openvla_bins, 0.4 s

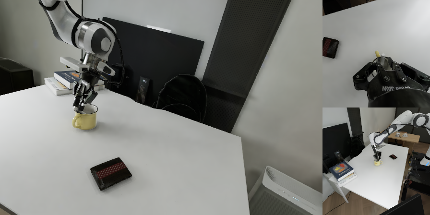R -344 -5 716, -40 91 12, -78 -40 49, 36. Camera 478, 20 -88 -43

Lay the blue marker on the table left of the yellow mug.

128 128 128 129 127 128 1
